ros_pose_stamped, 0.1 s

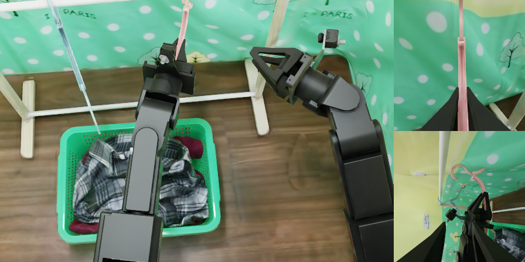R 527 -111 414, 69 72 -8, 12 -23 -97, 35. L 639 17 310, 93 -37 -8, -37 -93 -2, 10. Camera 89 59 1156, 39 -5 -92, -14 -99 0
right_pose: {position: {x: 0.5272, y: -0.1107, z: 0.4141}, orientation: {x: -0.711, y: 0.189, z: -0.331, w: 0.591}}
right_gripper: {position: 0.0349}
left_pose: {position: {x: 0.6392, y: 0.0172, z: 0.3102}, orientation: {x: 0.719, y: -0.147, z: 0.669, w: 0.120}}
left_gripper: {position: 0.0097}

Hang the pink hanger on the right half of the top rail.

right_pose: {position: {x: 0.5272, y: -0.1105, z: 0.4142}, orientation: {x: -0.711, y: 0.188, z: -0.332, w: 0.591}}
right_gripper: {position: 0.0360}
left_pose: {position: {x: 0.6439, y: 0.0003, z: 0.3467}, orientation: {x: 0.736, y: -0.151, z: 0.647, w: 0.130}}
left_gripper: {position: 0.0000}
